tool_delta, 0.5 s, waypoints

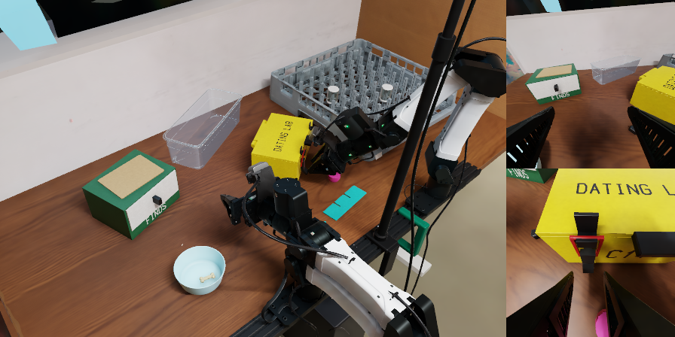R 174 818 950, -71 67 22, 29 0 96, 37. L -29 722 750, -62 16 77, 78 6 62, 96. Camera 881, 0 66 75, 100 0 0

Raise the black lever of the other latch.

R495499529502500498499 L500500500
